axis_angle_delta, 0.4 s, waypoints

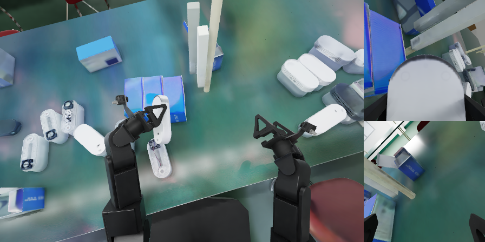R 478 -205 176, 93 21 -30, -1 -80 -60, 99. L 503 164 210, 72 -59 -36, -11 -61 78, 71. Camera 267 41 763, 33 7 -94, 4 -100 -6

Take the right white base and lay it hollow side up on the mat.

right position: -2.6 9.9 3.3; rotation: 0.80 0.12 0.58 33.8; gripper: 10.0
left position: 1.9 -9.5 1.4; rotation: -0.94 0.24 -0.25 28.6; gripper: 3.0
